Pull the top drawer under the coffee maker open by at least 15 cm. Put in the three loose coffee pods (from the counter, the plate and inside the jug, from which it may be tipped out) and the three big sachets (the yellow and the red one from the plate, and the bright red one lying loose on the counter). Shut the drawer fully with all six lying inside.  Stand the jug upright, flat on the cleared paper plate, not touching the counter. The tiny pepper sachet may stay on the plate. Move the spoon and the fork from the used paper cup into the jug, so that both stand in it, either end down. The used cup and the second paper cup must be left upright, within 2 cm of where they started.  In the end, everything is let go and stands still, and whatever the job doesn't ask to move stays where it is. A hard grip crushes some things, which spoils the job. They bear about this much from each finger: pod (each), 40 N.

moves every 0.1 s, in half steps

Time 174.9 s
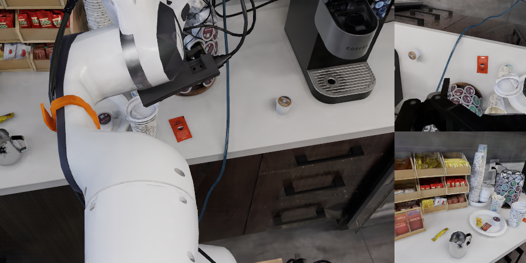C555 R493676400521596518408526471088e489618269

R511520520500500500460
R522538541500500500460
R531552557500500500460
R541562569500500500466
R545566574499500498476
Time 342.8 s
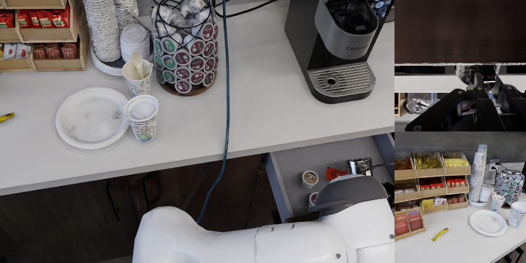C555 R622784407488540591401500487015e564665315

R497502497
R499502496
R501502496
hold
hold
hold
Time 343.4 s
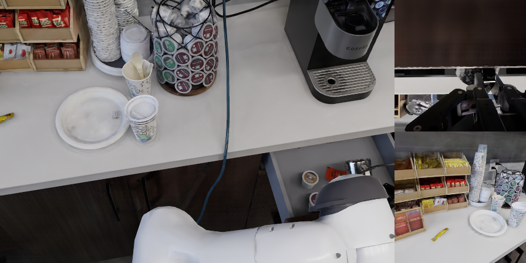C555 R622784406488541590401499487015e563664316

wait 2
R500488500482500497490
R501478497467500496490
R499466498453498492490
R493456498445498493490
R488452495443498491490
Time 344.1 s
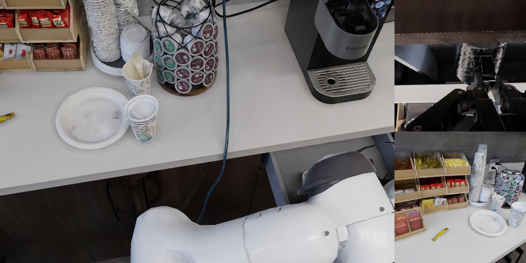C555 R624782407489559580401499486015e559656323

R486454490441500492490
R485460486441500492490
R486464482443502491490
R462438481451490491490
R439412482459478490490
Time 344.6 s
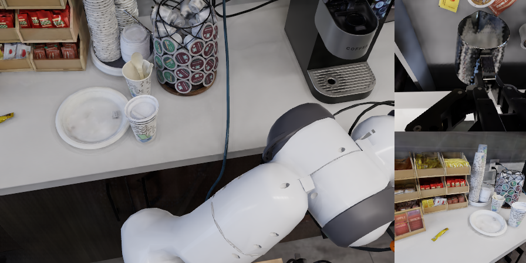C555 R622772408491583554401500483015e547642335

R405404480465470488490
R378404479469466489490
R364424477473466494490
R366442476476468497490
R376456475478472497490
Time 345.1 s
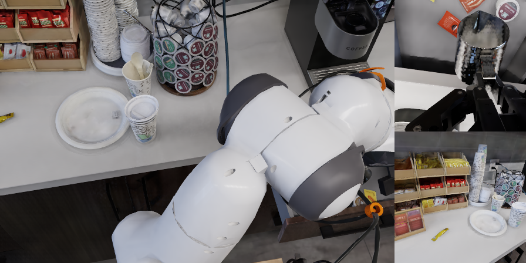C555 R604757409489593536407503464015e530627338

R408472475485480499490
R412476476485480499490
R411476478484478497490
R402474481482476495490
R418478487485480499490
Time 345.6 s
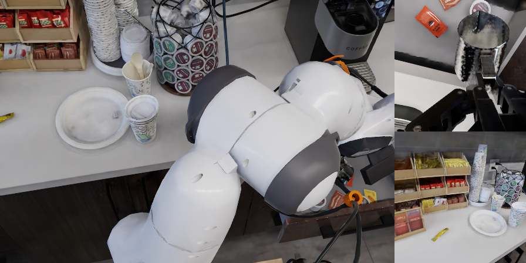C555 R589752407488596525412502452015e520620336

R412476488486480496490
R412474486486478494490
R403474485485476492490
R420478486487480494490
R417476489489480491490
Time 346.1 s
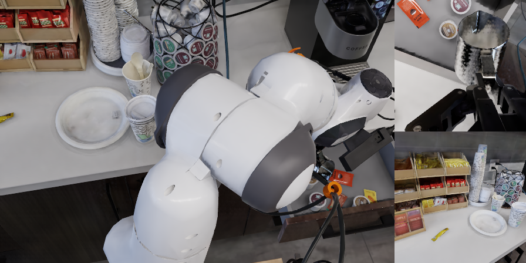C555 R575748408489598516419501441015e510615333

R414476488488478489490
R406476490487474487490
R422480492491480490490
R418480495491480490490
R418480493490478489490
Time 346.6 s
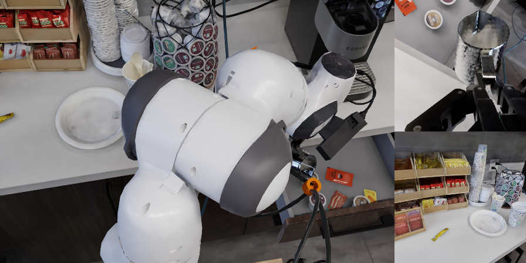C555 R560744408494599508427501431015e502611329

R410478493487474487490
R425482495491480490490
R420480494488480489490
R418478493488478489490
R409476492486474488490
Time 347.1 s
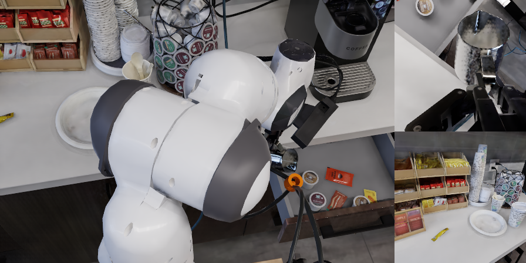C555 R546741409501600502437502422015e494609325

R424480493489480491490
R424480491488478489490
R422480492489478487490
R413478492489474485490
R428482492490480489490
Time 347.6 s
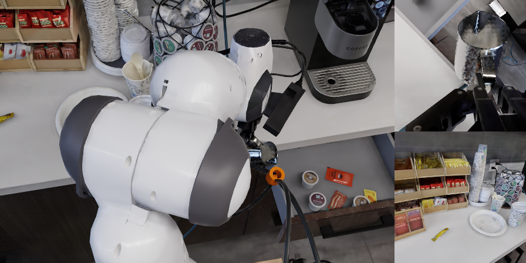C555 R531738410508600497448501415015e488608321

R425480490491480486490
R425478489491478484490
R415476490490474482490
R431480489493480485490
R429478487493478485490
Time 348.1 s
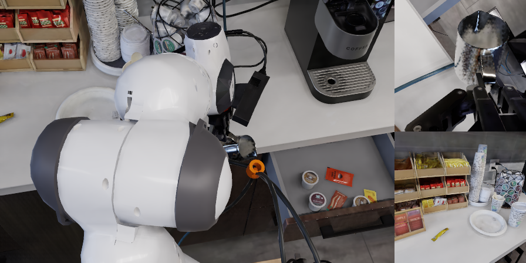C555 R516735410516599495459502409015e482608316

R428478485493478483490
R419476484492474482490
R434480485493480483490
R432476484493480483490
R429474483492478482490
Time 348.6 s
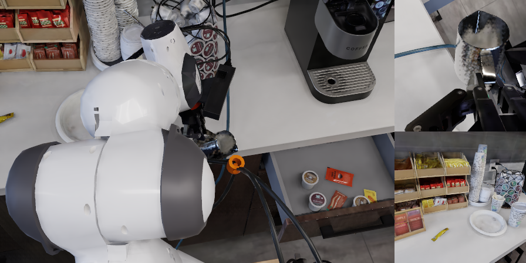C555 R502732409525597494471502404015e477608311

R421472483491474480490
R437478487493480483490
R434476485493478483490
R432474486494478483490
R420472486494474481490
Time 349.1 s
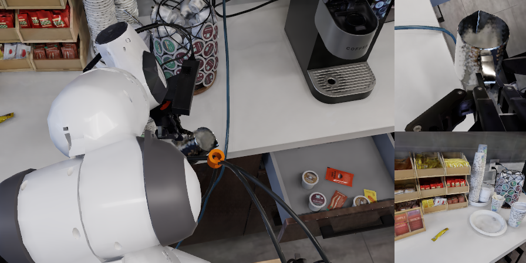C555 R488729407534594496484501401015e474608306

R436474489494480483490
R432472490496478482490
R429470494498478482490
R418470493498476480490
R433474494499480484490
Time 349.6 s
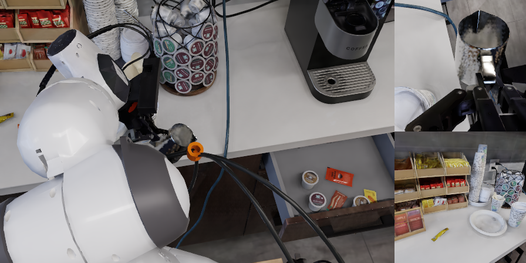C555 R474726405543590501497502400015e471609302

R429474494499478484490
R427474496498478482490
R415474496498476480490
R430478497497480484490
R422484500497480484490
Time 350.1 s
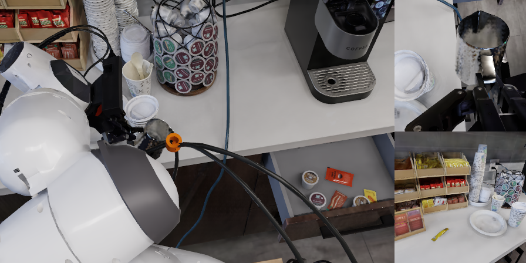C555 R461722403551585509510504401015e469609300

R418490506495478485490
R409494506494476483490
R418498507494480487490
R425502509494482489490
R435506515494486489490
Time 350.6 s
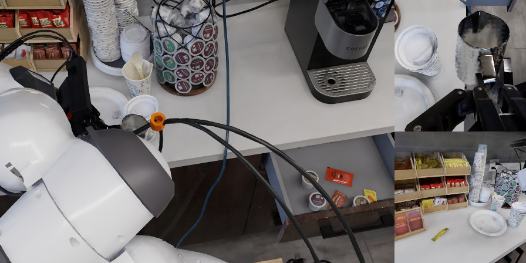C555 R449720403557580516522504403015e469609305

R442508515495488491490
R445508513493488492490
R452508513494490494490
R458506512494492496490
R461506510494494496490
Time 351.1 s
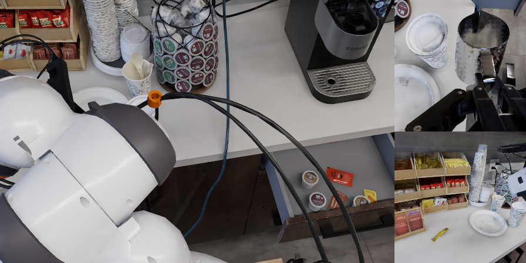C555 R442721405560577520528503404015e469609313

R465504509494494496490
R467502509494494496490
R467502509495494497490
R471502507493494498490
R477500505493496498490
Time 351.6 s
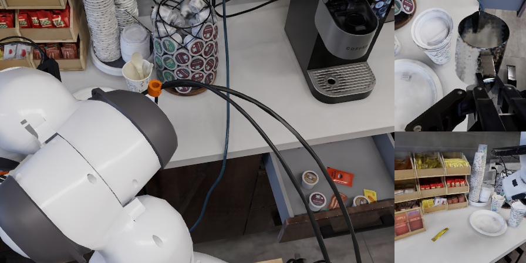C555 R438722406561576522531503405015e470609318

R482500504493496498490
R484500503
R486498502
R486498502
R486498502
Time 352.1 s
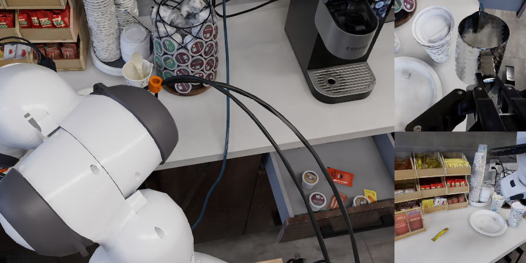C555 R437722406561576521532501405015e470609320

R493500504
R497500503
R503502503
R503500503
hold
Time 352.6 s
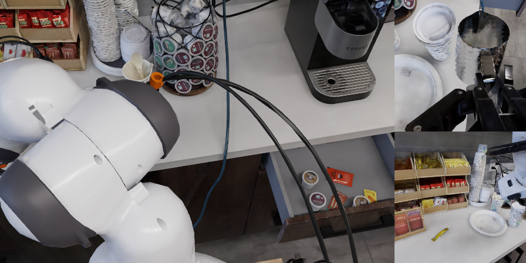C555 R436722406561577520532500405015e471610322

hold
hold
R479510513503492497490
R457524529506484492490
R435538540507480489490
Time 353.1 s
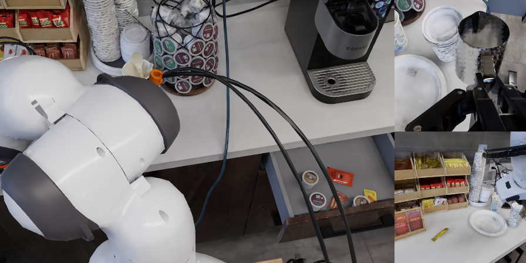C555 R434722409563573526538501408015e471610326

R440542530504486494490
R440560534501488496490
R442566542503486495490
R441572551504482492490
R451564537503488495490
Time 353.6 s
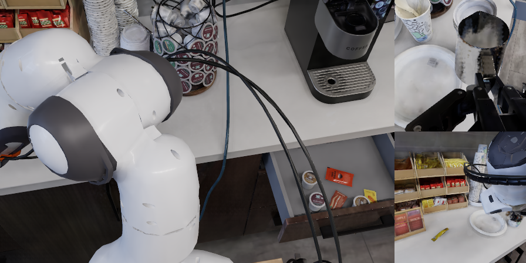C555 R425729418562569537550502413015e472617345

R458570539502486493490
R460572546505484490490
R462572552507482489490
R467564540505486490490
R471562533504488492490
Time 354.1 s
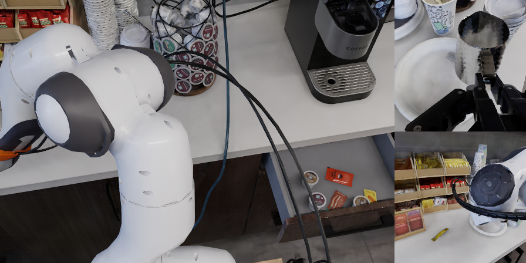C555 R420739428562564546559501419015e469626358

R476554529504488492490
R479546526504488494490
R481540521504490494490
R482536516504492494490
R483532512504492494490
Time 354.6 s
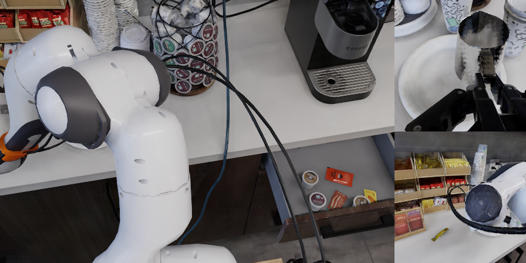C555 R418745434560561551564500423015e466632364

R483528507503494495490
R487528504503494495490
R487526504503494495490
R487526504503494495490
R488522502501494497490
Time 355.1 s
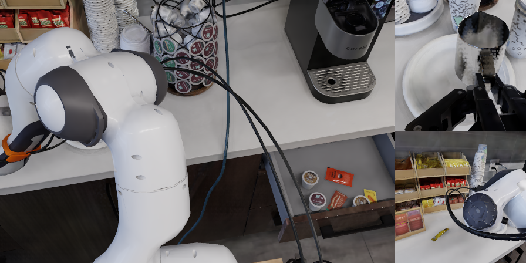C555 R417748436560560553566500425015e465634366

R489518497
R490514495
R491514492
R491514490
R491512492
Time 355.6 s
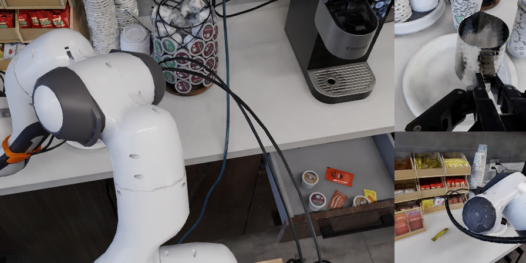C555 R417749437560559554567500426015e464635366

R492510494
R495506497
R498504501
R500504500
hold
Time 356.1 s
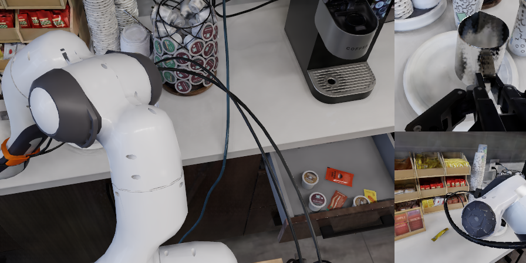C555 R416750436560559555568499427015e463635366

hold
hold
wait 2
R502516499
R502530499
R502540499
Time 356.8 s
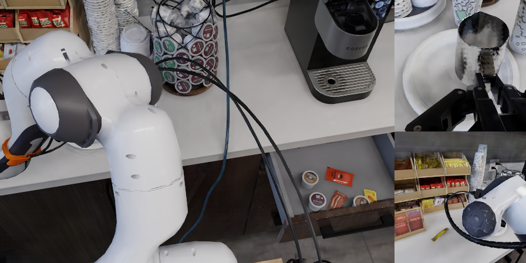C555 R416752436559559554567500426015e462636367

R500542500
R498538501
R494530502
R493524504
R493522504
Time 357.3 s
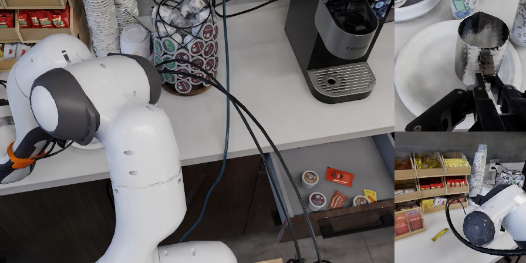C555 R417758435560560554567500426015e462638369

R493522504
R493524504
R493518504
R493514504
R493510504
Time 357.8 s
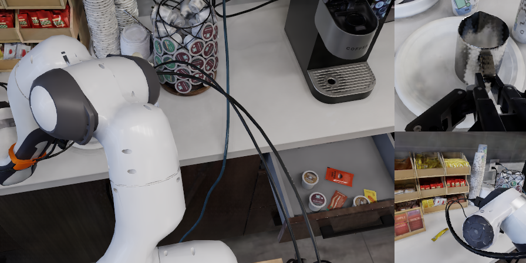C555 R417760436559559554567500426015e461640370

R495510504
R495510504
R494510502
R494508502
R496508499
R497508499
R499508498
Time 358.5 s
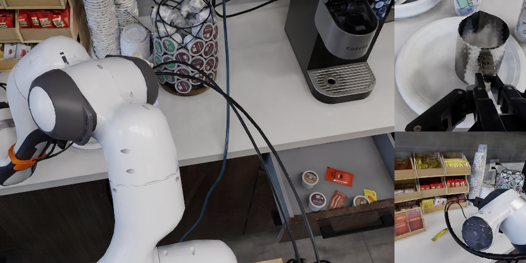C555 R416760436559559555568500427015e460640370

R499506498
R499506498
R499506498499502498526
R499506498499502498526
R501506497499500498526
R504500499500500500517
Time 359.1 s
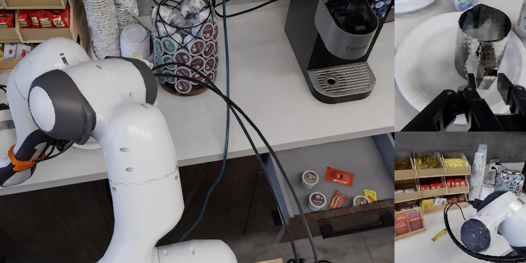C555 R415762436559559554568500427037e460642371

R504490501502500499508
R505486503
R504486501
R504486501
R506488498
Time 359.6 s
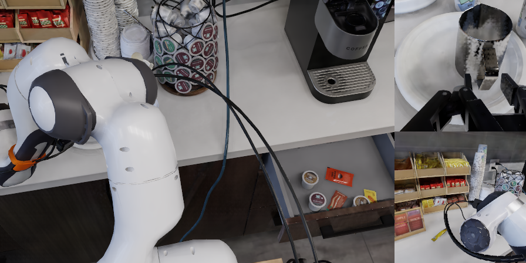C555 R416762436559559554568500426042e460642371

R504490499
R505492496
R504496494
R495454485
R484410476500502500500
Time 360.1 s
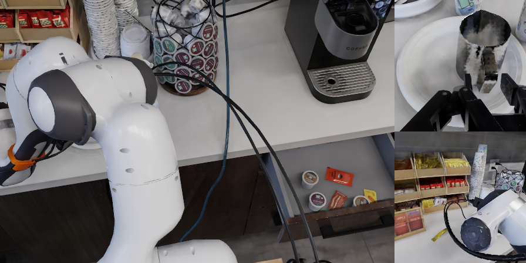C555 R415759436559558555568501426042e460640369

R484396478503516510500
R490398482504528520500
R508416498507536527500
R518434511509542533500
R526450523507544535500
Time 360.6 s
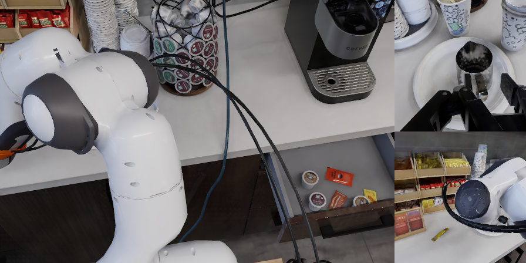C555 R415741435562561549553513416042e463631362

R526460529507546540500
R524468536507544542500
R524472541508544544500
R524476543510544543517
R525478545510544543517
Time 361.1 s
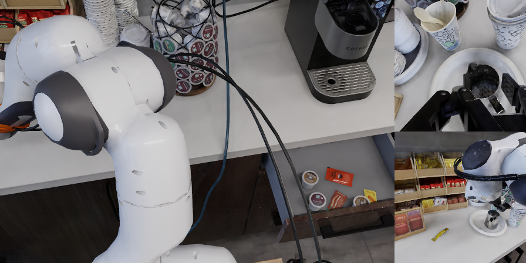C555 R422733442560571538524529407048e469626359

R525482546509544541515
R526486548509544541506
R527490550511544541500
R530492553512544542500
R530494555512544542500
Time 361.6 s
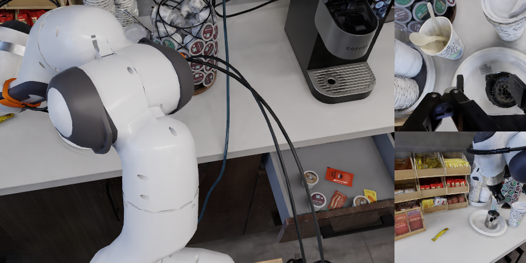C555 R429730450552581529491538408059e475624358

R532494555512544542500
R533496557511544541500
R533496557513544540500
R532498559513544540500
R532498559513544540500
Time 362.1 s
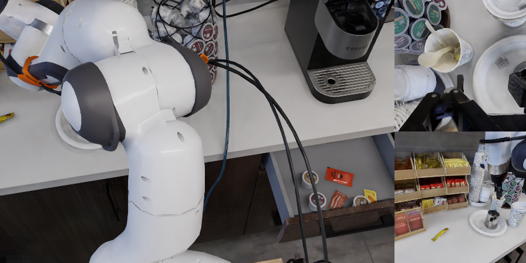C555 R437729459540589523458540419059e480623358

R532498559513544540500
R534500560513544540500
R534502560513544540500
R535504562513544540500
R533508563513546540500
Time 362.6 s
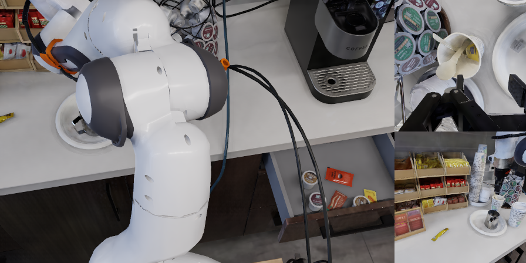C555 R445729468527594522430534438059e486624358

R533510563513546540500
R529516564513544540500
R526520561512540538500
R517522553510532532500
R513526546506524525500
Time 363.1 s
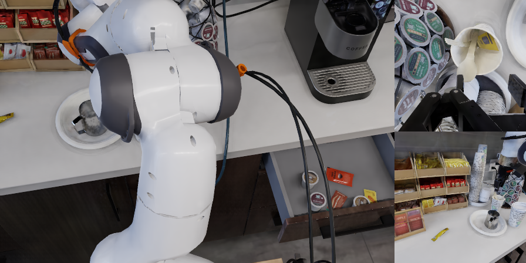C555 R452730476515596525412524460059e490625359

R507526540505518522500
R503524537504514518500
R503522537504512518500
R503520537503510516500
R505520536503510516500
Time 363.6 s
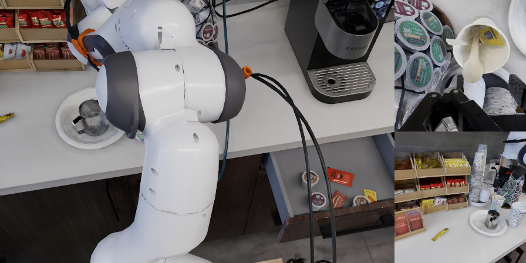C555 R453732479510596526407519467059e492626361

R505520536502510514500
R505518534502508514500
R501514529502506512500
R498512526501504510500
R497510524501504508500
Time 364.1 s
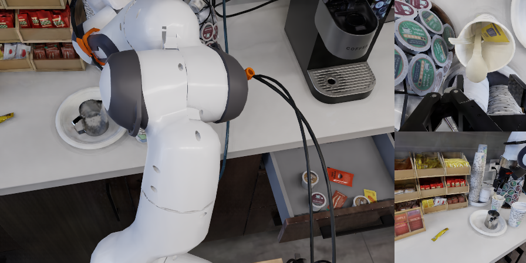C555 R455733481509596526406517470059e492627362

R497510522501502508500
R497510522501502508500
R498510520500502506500
R498508513
R499504509
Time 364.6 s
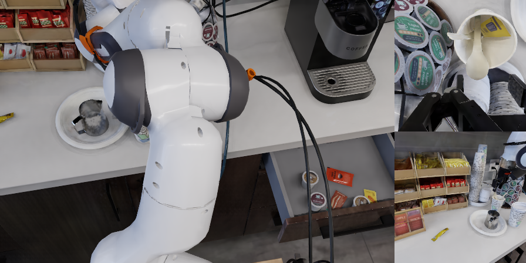C555 R454735484506596526405514472059e493629364

hold
hold
R499496496
R501498496
R500498494
R500498494
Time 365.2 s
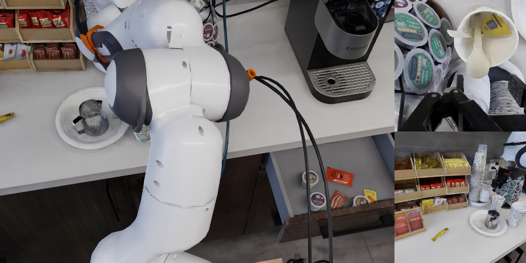C555 R454735484506596526405513472059e493630365

R501498496
R501498496
R501498496
R501498496
R501498496
R501498496
R501498496
R501498496
R501498496
R501498496
hold
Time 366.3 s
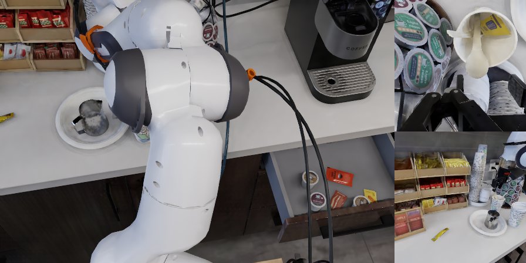C555 R454735484506596526405513471059e493629365

hold
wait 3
R502518506500504500500
R501532510
R500542515500508500500
R497540518503508501500
